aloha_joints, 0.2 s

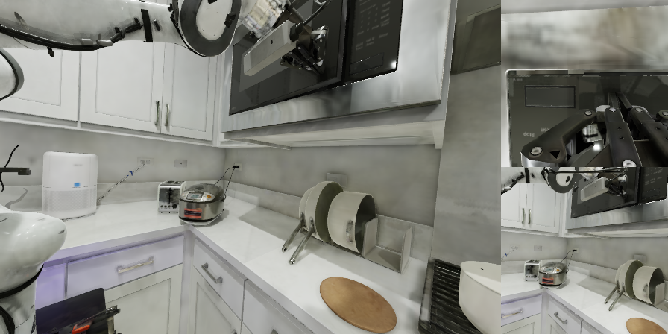R joints 45 -26 -67 -89 5 150 -31, 556 -411 626, 95 -16 -27, 17 98 2, 0. Camera 137 -624 380, 69 72 -3, 72 -69 7
[0.779, -0.463, -1.162, -1.560, 0.085, 2.624, -0.535, 0.01]

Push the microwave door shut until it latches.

[0.859, -0.438, -1.235, -1.502, 0.095, 2.618, -0.555, 0.00]
